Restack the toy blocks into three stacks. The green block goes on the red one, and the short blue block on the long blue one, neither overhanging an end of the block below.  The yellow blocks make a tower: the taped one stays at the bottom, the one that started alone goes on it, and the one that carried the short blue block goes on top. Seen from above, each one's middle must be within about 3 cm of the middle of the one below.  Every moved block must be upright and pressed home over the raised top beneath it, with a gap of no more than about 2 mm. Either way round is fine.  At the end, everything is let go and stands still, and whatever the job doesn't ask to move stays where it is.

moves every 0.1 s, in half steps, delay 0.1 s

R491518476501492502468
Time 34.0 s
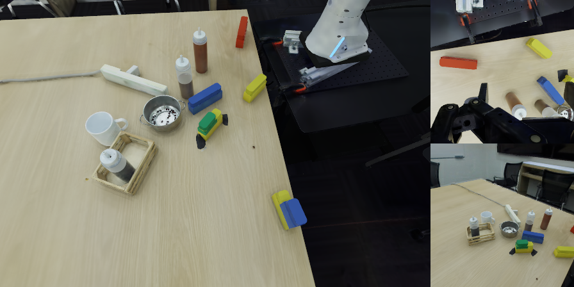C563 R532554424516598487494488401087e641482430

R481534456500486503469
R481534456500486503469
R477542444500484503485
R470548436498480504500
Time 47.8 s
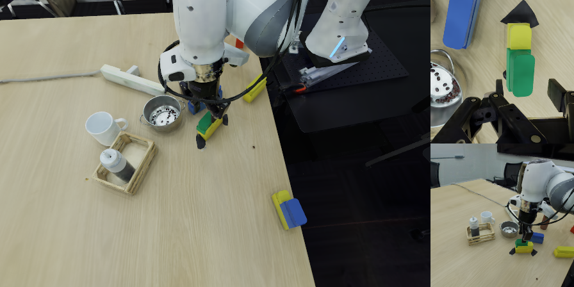C563 R494630337501600500581500442056e562489396

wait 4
R502522499500498503500
R500542497501498504500
R500544497499498506500
R496548495499498506500
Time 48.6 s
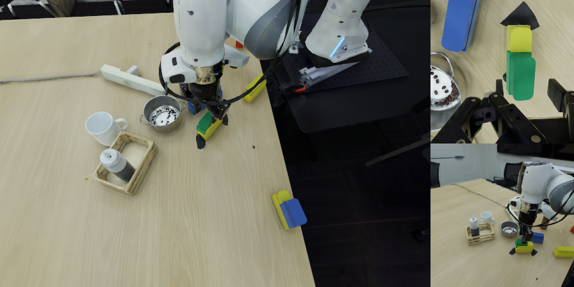C563 R494634338501600501582500442056e561491395

R493544498499498506500
R492538499499498506500
R489532499499498508500
R489520499499498508500
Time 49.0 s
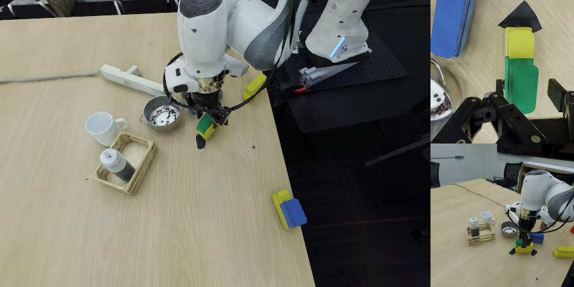C563 R495640338501600500582499442056e558493393

R489516499501498507500
R492516499501498507500
R492516499501498507500
R492516499501500507500
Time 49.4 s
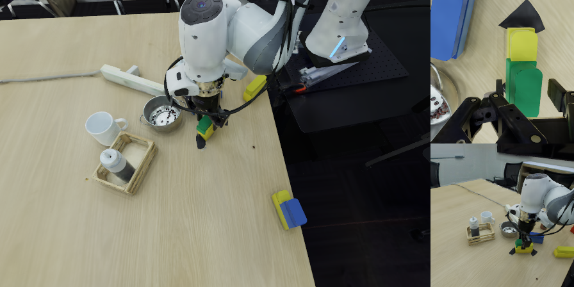C563 R495642338501600501582499443056e557495392

R492516499501500507500
R492514499499500508500
R492510499498500507500
R492506499499500506500
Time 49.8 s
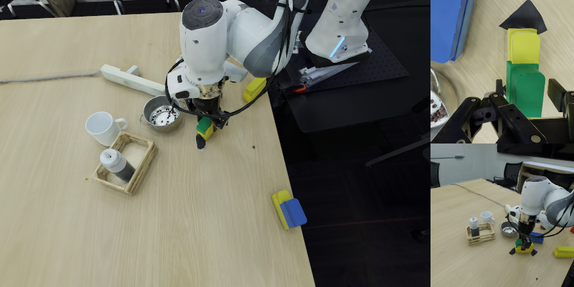C563 R495644338501600500582500443056e556496391

R493504501499500506500
R492502499499500506500
R492502499499500506500
R493502501
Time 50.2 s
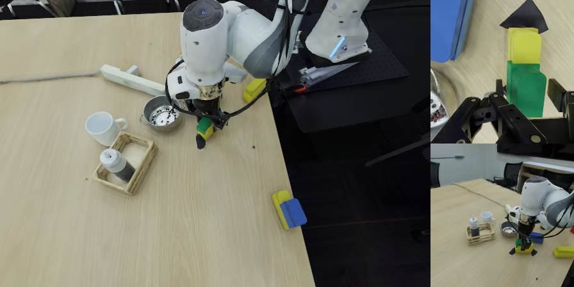C563 R494645338500600501582501443056e556496391

R496502501
hold
hold
hold
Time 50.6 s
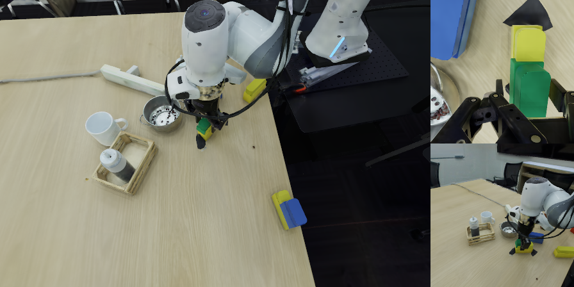C563 R493645338498600501582502443056e555496391

R504498499
R504498499
R504498499
R504498502
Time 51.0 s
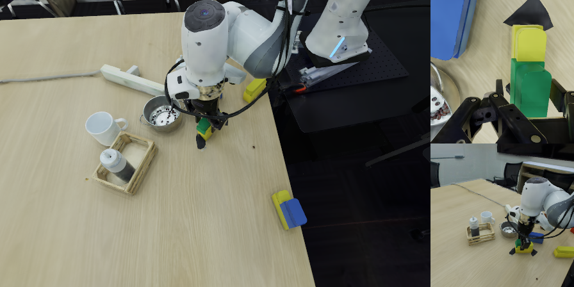C563 R493645338498600500582502443056e555496391

hold
hold
R506500501500500500490
R509500498500500500490
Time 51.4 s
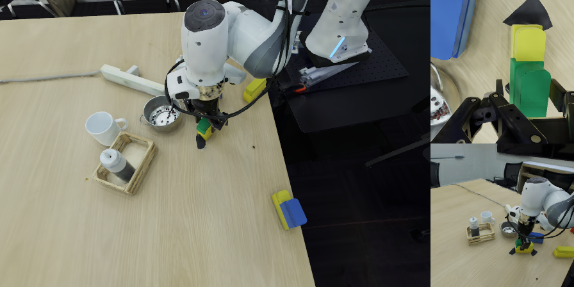C563 R494645338498600500582501443055e555496391

R509500498500500500460
R507498499501500502460
R504498502501500502460
R504498502501500502468
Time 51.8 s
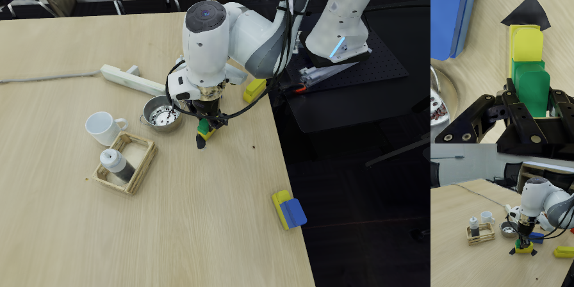C563 R494645337498600500582502443032e555496391

R504498502500500500468
R504498502500500500468
R504498502
R504498502
R504498502
R503498500
R503494500
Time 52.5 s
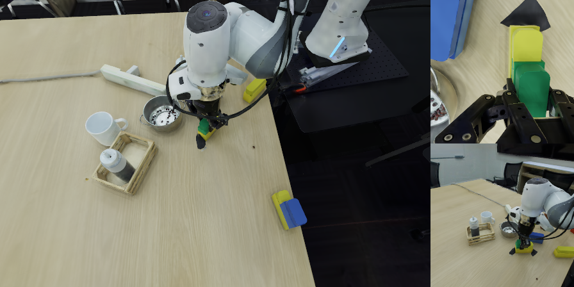C563 R494645337498600500582502443032e555496391

R503490500
R501484502
R501478502
R501472502
R501466502
R501462502
R503460503
R504466505
